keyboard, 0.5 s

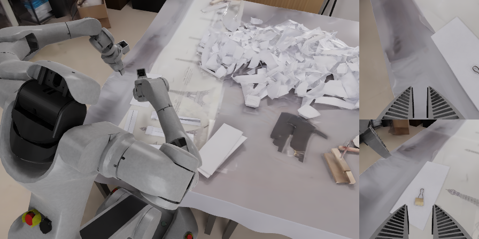R -180 870 892, -15 71 69, 97 -1 23, 44. L -320 860 1040, -2 88 47, 71 34 -62, 25. Camera 985, 0 77 63, 100 0 0

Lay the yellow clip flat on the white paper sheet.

esc
